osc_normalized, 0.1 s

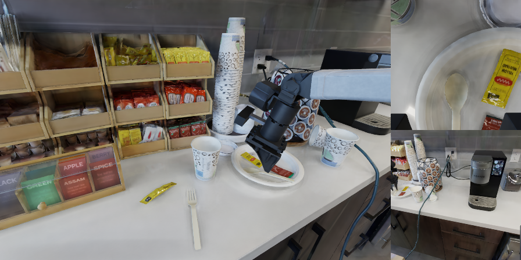R 488 133 47, 22 16 -96, 54 -84 -1, 31. Camera 180 538 400, 79 -40 -46, -44 -90 2

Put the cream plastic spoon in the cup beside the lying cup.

[0.012, 0.009, -0.028, 0.000, -0.006, -0.001, 0.15]
